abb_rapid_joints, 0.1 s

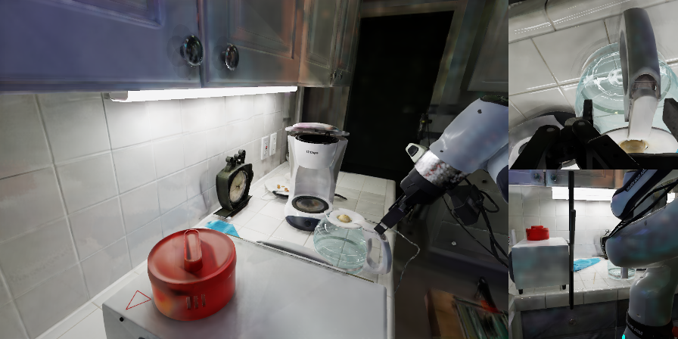R joints -1 -62 -19 -176 -32 137 25, 322 -99 155, 38 -16 -91, 32 95 -3, 60. Camera 394 537 492, 39 -85 -34, -90 -43 3
MoveAbsJ [-1.2,-62.3,-18.9,-176.0,-32.0,137.3,25.2], vmax, fine, tool0;
g_MoveTo 59.9;

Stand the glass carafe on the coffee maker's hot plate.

MoveAbsJ [6.6,-57.9,-28.6,-176.0,-43.4,140.8,34.7], vmax, fine, tool0;
